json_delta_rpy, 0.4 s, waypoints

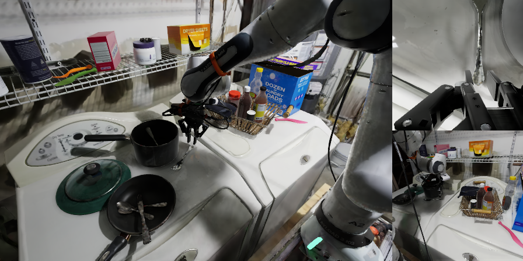R 535 141 42, -10 14 -99, 87 50 -1, 25. Camera 13 526 557, 64 -50 -58, -60 -80 3

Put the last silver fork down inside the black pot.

{"arm": {"position": {"x": 4.4, "y": 2.6, "z": -20.9}, "rotation": {"roll": 0.1, "pitch": -0.2, "yaw": 0.9}}}
